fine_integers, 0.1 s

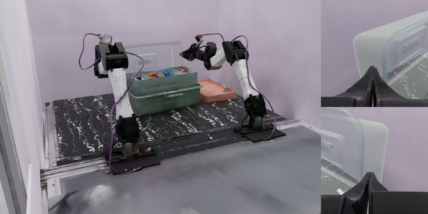R 637 -228 255, 75 60 27, 62 -78 0, 0. L 596 209 283, 78 -56 26, -58 -81 0, 0. Camera -919 553 583, 86 -35 -37, -38 -93 0
63694,-22752,25506,-15417,-5396,-20318,0,59608,20876,28323,15799,-5087,20639,0

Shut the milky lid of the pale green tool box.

60106,-22351,25849,-13781,-7646,-17575,0,54747,19431,28193,14838,-6809,18550,3
